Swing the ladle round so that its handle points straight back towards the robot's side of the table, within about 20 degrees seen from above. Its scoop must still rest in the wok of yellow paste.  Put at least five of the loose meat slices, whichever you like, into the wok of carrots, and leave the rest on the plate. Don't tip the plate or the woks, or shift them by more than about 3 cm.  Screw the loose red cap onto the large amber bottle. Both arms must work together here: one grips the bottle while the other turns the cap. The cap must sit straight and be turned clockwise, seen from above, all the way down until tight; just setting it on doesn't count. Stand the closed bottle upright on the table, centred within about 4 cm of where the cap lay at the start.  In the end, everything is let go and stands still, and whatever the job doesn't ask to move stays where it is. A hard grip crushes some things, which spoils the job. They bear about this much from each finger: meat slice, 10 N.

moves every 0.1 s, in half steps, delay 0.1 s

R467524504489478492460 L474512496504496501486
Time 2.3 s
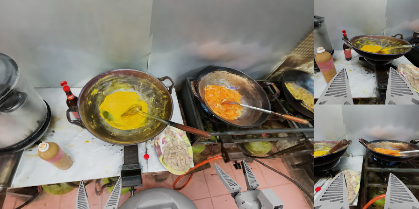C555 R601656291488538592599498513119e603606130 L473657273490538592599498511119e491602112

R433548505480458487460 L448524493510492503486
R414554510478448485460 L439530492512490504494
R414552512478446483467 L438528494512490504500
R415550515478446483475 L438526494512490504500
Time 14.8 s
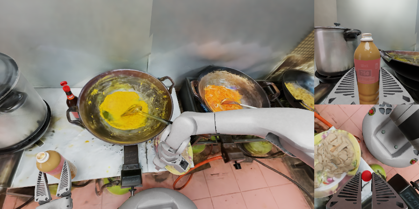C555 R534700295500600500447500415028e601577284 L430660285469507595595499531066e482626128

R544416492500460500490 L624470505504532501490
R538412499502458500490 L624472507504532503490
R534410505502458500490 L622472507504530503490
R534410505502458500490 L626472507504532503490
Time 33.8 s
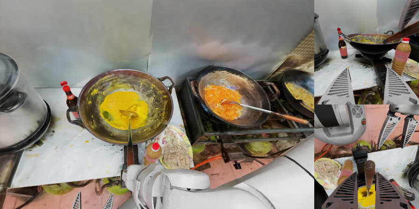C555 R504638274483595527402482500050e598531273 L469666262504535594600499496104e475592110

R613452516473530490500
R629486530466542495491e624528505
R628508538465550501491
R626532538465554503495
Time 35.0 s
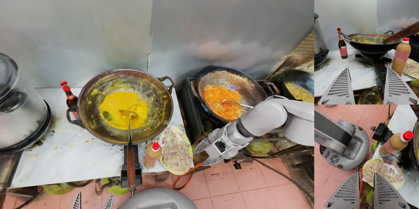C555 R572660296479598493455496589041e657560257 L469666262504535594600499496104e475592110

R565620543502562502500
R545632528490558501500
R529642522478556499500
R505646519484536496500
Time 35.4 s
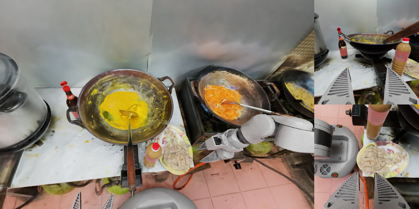C555 R580683305475597499495500600041e659572255 L469666262504535594600499496104e475592110

R489648507491516495500e458578545
R478614495494504499500e466570530
R484590484494500499500
R489546492
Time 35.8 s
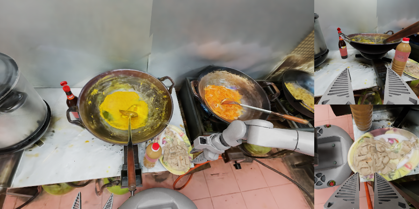C555 R578703307477597497503504600041e653582262 L469666262504535594600499496104e475592110

R492516497
R496504499
R496502501
R498502500
R498502500
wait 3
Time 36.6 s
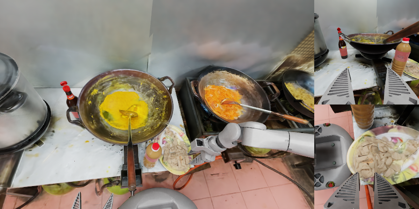C555 R576707307477597496502505600041e652584263 L469666262504535594600499496104e475592110

hold
R494520499500500500496
R490538497
R489538492
R491532495
R494520497
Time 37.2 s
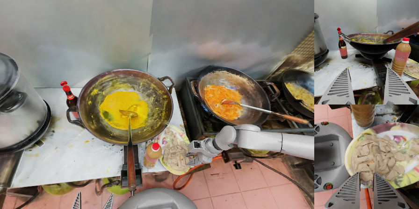C555 R575713306477597496502504600037e650587264 L469666262504535594600499496104e475592110

R496512497
R496508497
R496508499
R496506497
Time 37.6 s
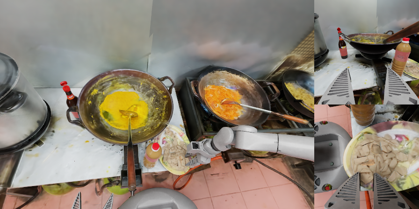C555 R574715306477597496502504600037e649588265 L469666262504535594600499496104e475592110

R498504498
R501504496
R501504496
R501504496
R501504496
R501502496
R501502496
R501504496
R501504496
R501502496
R501502496
R501504496
R501504496498500500495
R501502496498500500495
R501502494
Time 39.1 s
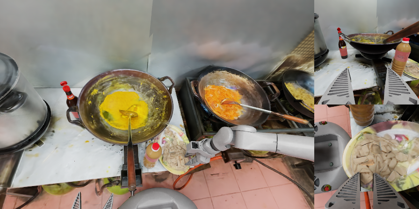C555 R574715307477597497503504600033e649589265 L469666262504535594600499496105e475592110

R501502492
R501502492
R501502492
R503492492
R507480493
R511464495
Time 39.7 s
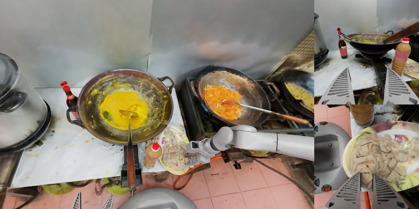C555 R574714306476597496502505600033e649588265 L469666262504535594600499496105e475592110

R516456504
R511470506
R510488503
R508498499
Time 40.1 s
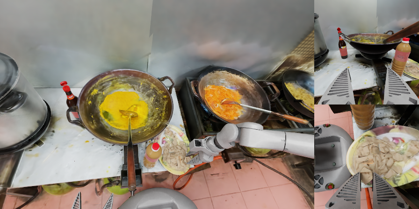C555 R575708306476597496502505600033e651585264 L469666262504535594600499496105e475592110

R506500499
R506500501
R506500501
R504500501
hold
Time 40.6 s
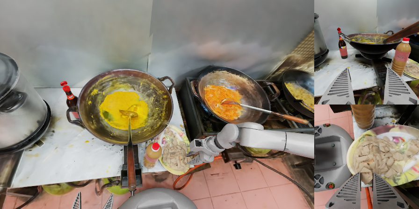C555 R575708306477597495503505600033e651585264 L469666262504535594600499496105e475592110

hold
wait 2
R518456502494500499500
R536412505490498501500
R543380524494492499500
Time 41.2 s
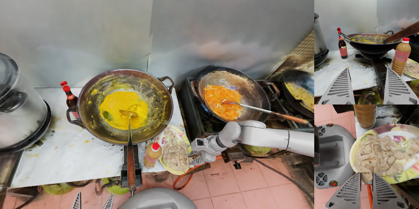C555 R578704305477597492502509600033e652582263 L469666262504535594600499496105e475592110

R544370530499484496500
R541366538506480497500
R540370544511480495500e521462477
R541376554517480496500e522470473
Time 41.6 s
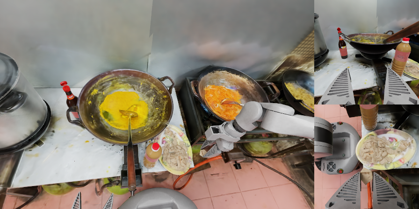C555 R589676311483598489489509599033e656571259 L469666262504535594600499496105e475592110

R545384557521482495500
R549392571529482494500
R551400584535482493500
R553420596540484491500
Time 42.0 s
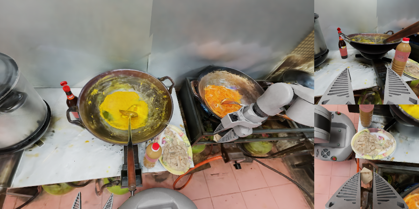C555 R599658323489599503478495597033e660566254 L469666262504535594600499496105e475592110

R552436606544484490500
R551464614534482489500
R551484616522482487500e487482518
R550518618516482484500e475486537
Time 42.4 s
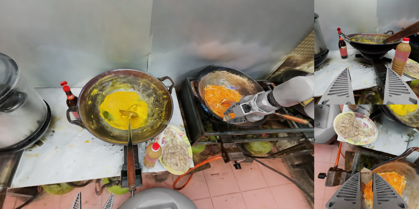C555 R610647344495596527465473590033e662565251 L469666262504535594600499496105e475592110

R544532621518480484500
R536566606514480484500
R533588595512480484500
R526610576508486487500
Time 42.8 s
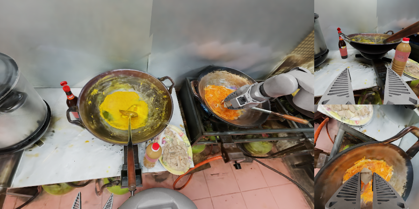C555 R620656371503591541449466579033e656566260 L469666262504535594600499496105e475592110

R520624561503490490500
R511608536501494494500
R502586514e477552519
R495546503498498500514e491534507
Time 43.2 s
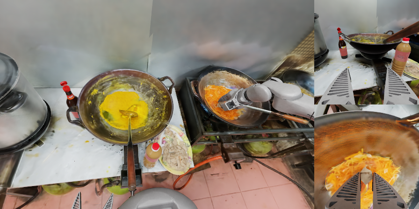C555 R623674381505590544445466576033e650573266 L469666262504535594600499496105e475592110

R499528494496500501514
R497508495498500502508
R494504497
R492504497
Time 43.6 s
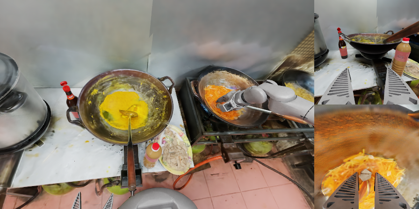C555 R624677381506590543445467576045e649576267 L469666262504535594600499496105e475592110

R494504497
R496504497
hold
hold
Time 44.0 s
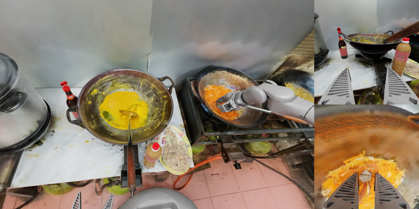C555 R623677381505590543445467576045e649575266 L469666262504535594600499496105e475592110

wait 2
R492458487500500500493
R483414473500500500493
R473396462500480488500
R467408447497458475500
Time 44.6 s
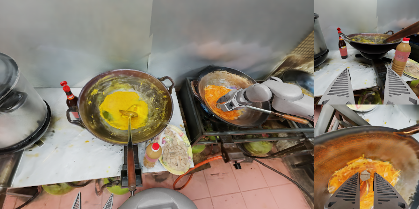C555 R620666375506591541440470574038e652571264 L469666262504535594600499496105e475592110

R451424433496446471500e519464476
R445434428494446471500e515468482
R440452421492446473500
R440460419492446473500
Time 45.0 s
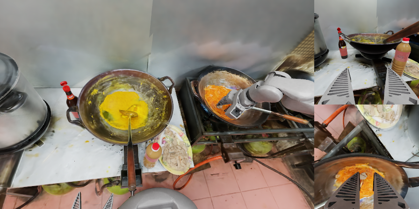C555 R609655359509592539412489547038e654564261 L469666262504535594600499496105e475592110

R439470417490444472500
R437476417490444472500
R437488417480446471500
R435496416470446472500e429436549
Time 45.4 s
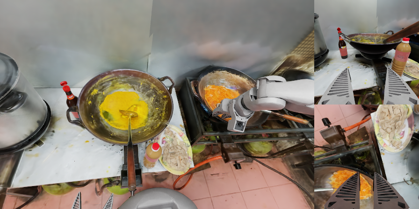C555 R598652343512593534401507516038e651558263 L469666262504535594600499496105e475592110

R430502420468446471500e410434554
R432504424472446472500
R434520424473446474500
R434532424473446476500
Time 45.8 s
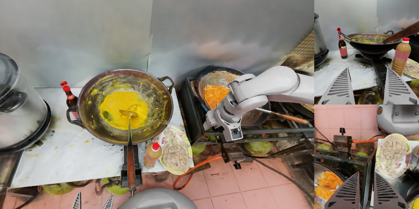C555 R584653327519596519406524476038e635548272 L469666262504535594600499496105e475592110

R434544424473444476500e381488540
R433552428475444476500e374494533
R438560437481442479500
R439568443482442481500
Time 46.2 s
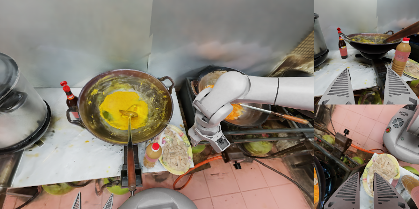C555 R571661312528595511426529439038e614549280 L469666262504535594600499496105e475592110

R443582446482442485500
R446590452484440488500
R455600460485440490500e432592507
R460606466485440492500e443600500
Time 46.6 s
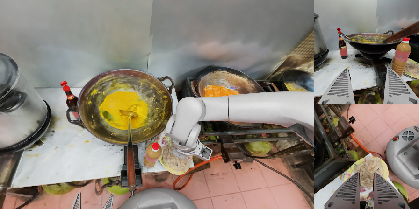C555 R558679303532593515466526410038e597565284 L469666262504535594600499496105e475592110

R469616478494454497500
R480626483501470504500
R489604490505484509500
R497580494505494511500e518528498
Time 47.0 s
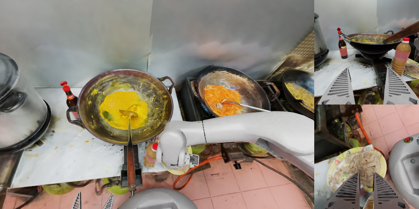C555 R554700302526594523489527404038e593581283 L469666262504535594600499496105e475592110

R500540500503498506500e508498501
R497508504
R495496509
R497498508
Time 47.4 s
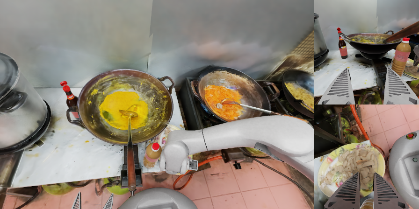C555 R554706301524594524489527404038e595584283 L469666262504535594600499496105e475592110

R497498508
R497498508
R499498506
hold
hold
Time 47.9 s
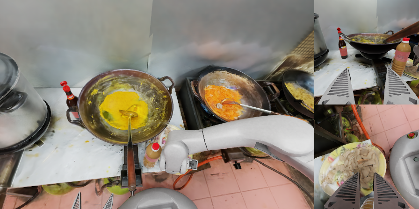C555 R553705302523594525489528404038e595584283 L469666262504535594600499496105e475592110

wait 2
R505518509
R510534516
R515540508
R514534500e492500499
